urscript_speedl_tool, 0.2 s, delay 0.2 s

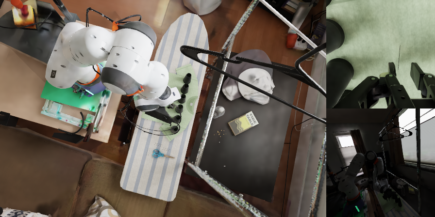R -2 1252 218, 0 100 1, -92 -1 40, 25. Camera 1425, 0 99 16, 100 0 0

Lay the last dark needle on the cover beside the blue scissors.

speedl(in_tool([-0.001, 0.001, 0.028, 0.00, 0.00, 0.00]), a=5)
rq_move(179)
